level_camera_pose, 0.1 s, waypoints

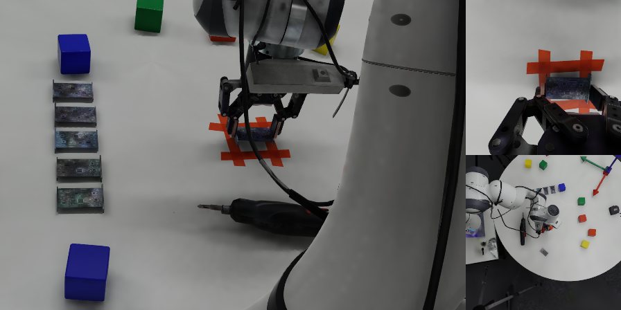R 172 683 729, 2 99 -12, -98 0 -19, 63. Camera 701, 14 71 69, 98 -20 0
R543671432502599488402500481063

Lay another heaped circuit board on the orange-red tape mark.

R543673433503599488402500481024
